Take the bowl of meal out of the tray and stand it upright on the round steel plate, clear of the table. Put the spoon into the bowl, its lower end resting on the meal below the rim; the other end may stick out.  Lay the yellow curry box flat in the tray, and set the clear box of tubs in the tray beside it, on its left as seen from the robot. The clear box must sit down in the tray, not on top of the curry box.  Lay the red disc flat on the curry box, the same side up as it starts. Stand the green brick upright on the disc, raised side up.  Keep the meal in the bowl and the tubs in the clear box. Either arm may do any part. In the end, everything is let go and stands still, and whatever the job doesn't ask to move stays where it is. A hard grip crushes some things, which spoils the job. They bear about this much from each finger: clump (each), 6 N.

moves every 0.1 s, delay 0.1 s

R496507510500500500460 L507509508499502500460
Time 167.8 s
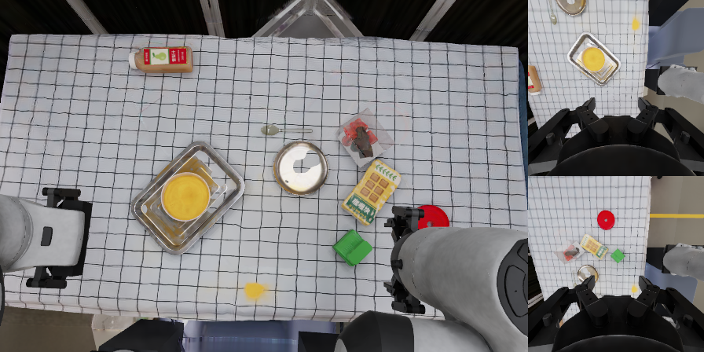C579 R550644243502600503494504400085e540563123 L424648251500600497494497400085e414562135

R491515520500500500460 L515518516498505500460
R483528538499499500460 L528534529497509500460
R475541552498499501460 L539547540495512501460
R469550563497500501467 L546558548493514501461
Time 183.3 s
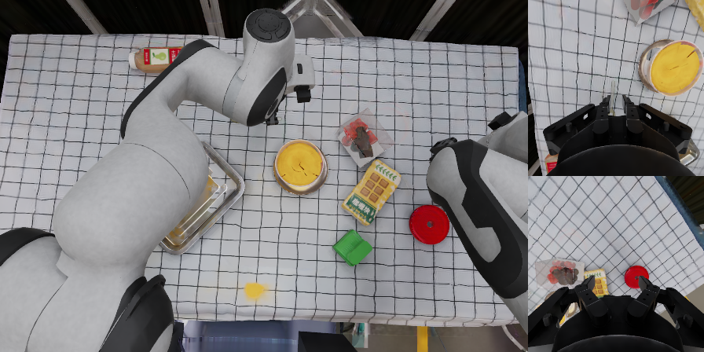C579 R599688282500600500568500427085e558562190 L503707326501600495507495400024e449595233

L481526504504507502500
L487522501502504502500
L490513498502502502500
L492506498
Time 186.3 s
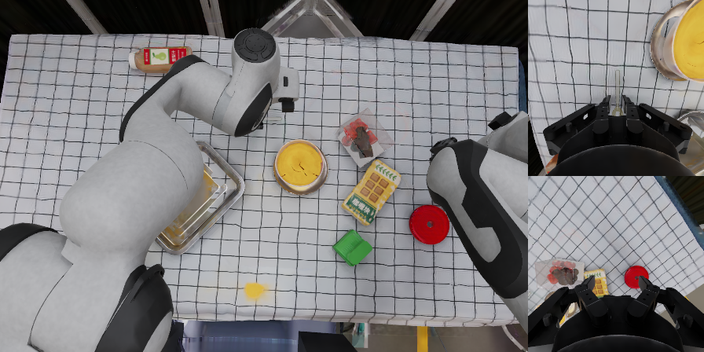C579 R599688282500600500568500427085e558562190 L496716328499600500500500400024e448597235

L502514499
L501513500
L501511501
L500509502
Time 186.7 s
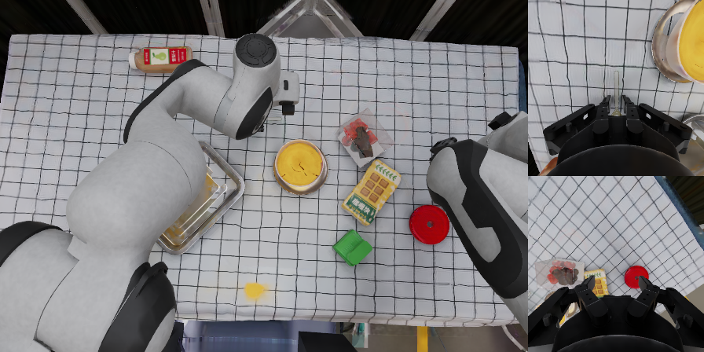C579 R599688282500600500568500427085e558562190 L497720327499600500500500400024e449599235

L500508502
L500506502
L501505502
L501505502500500500476
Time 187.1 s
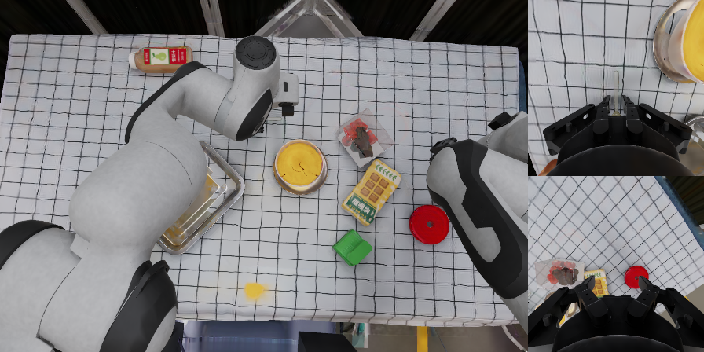C579 R599688282500600500568500427085e558562190 L497721327499600500500500400024e449599235

L501505502500500500476
L500505503500500500479
L500504503500500500489
L499504503500500500492
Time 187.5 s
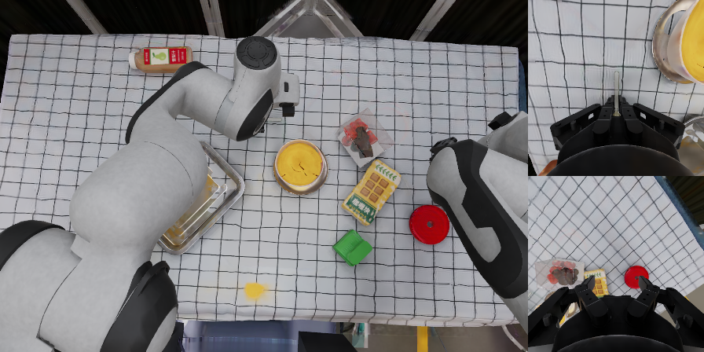C579 R599688282500600500568500427085e558562190 L497721327499600500499500400008e449599235

L500504503500500500492
L500504503500500500492
L500504503
L500504503
L500504502
L500504502
L499496501
L499488501
L500474500
L501460499
L507444491499494499492
L512432483498487499492
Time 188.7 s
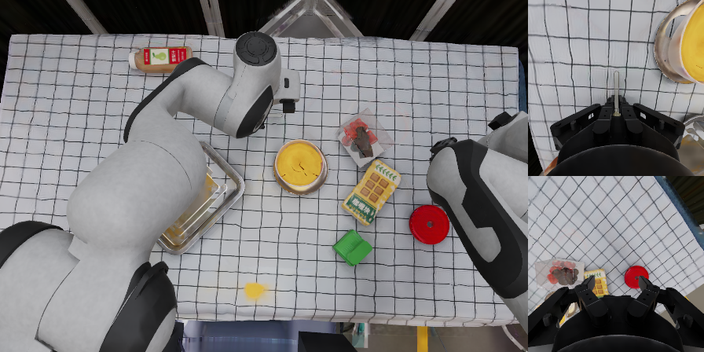C579 R599688282500600500568500427085e558562190 L498715329500600502501502400008e449597234

L518438475498483498492
L522450469497482497492
L522467464497479496492
L519480463497476496492
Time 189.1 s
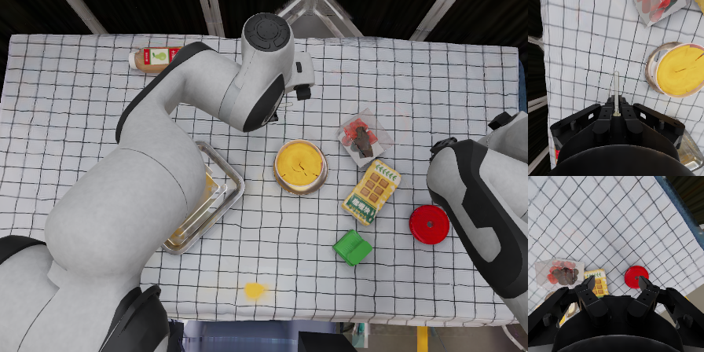C579 R599688282500600500568500427085e558562190 L504701327502600504516503401008e449591230

L518488463497473496492
L520491464498472496492
L522491465500472496492
L523491465500472495492
